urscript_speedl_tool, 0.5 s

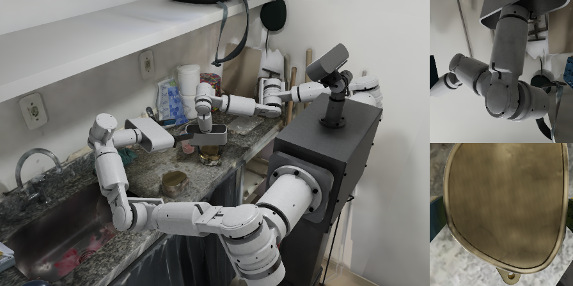R -24 894 1235, 6 92 40, 100 -4 -5, 84. L -120 657 1049, 71 26 66, -66 -10 75, 94. Camera 948, 0 56 83, 100 0 0

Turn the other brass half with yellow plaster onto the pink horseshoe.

speedl(in_tool([0.000, 0.003, 0.010, 0.00, 0.00, 0.00]), a=5) # right
rq_move(134) # right
speedl(in_tool([0.000, 0.000, 0.000, 0.00, 0.00, 0.00]), a=5) # left
rq_move(0) # left
